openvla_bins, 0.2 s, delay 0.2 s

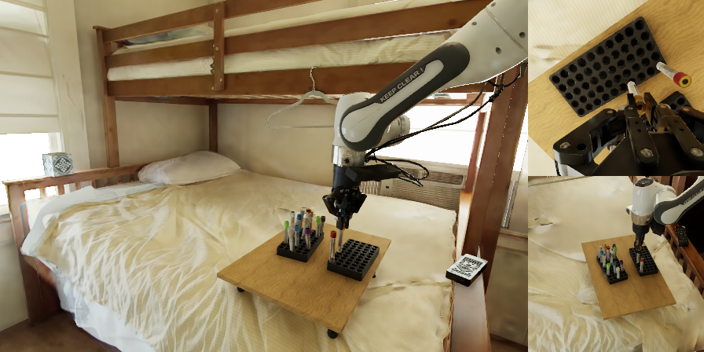R 217 133 786, -3 98 21, -92 6 -40, 16. Camera 617, 3 -98 -22

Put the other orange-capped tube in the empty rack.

128 130 128 128 128 128 0
